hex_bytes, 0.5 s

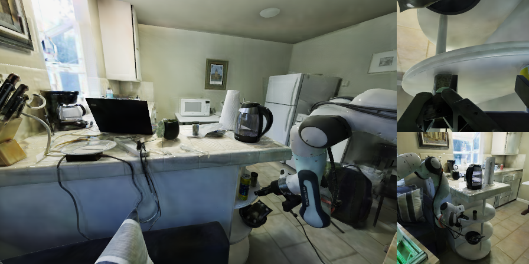R 383 568 750, -39 67 63, -85 0 -52, 72. Camera 293, 1 28 96, 100 -4 0

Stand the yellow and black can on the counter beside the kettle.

8CE9AC7366FB85470E1C6
